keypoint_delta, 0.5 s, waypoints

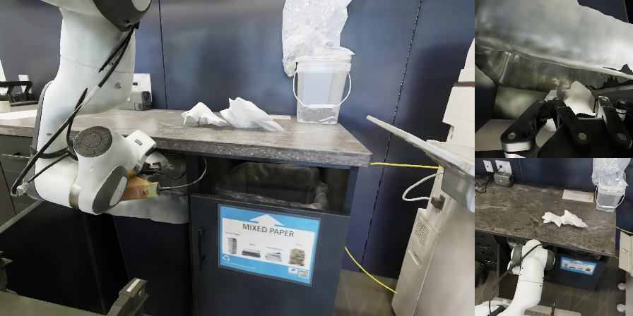R -303 299 731, -7 54 84, -99 9 -14, 42. Camera 151, 1 31 95, 100 -2 0

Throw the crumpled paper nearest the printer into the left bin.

R500497500539492505474496503
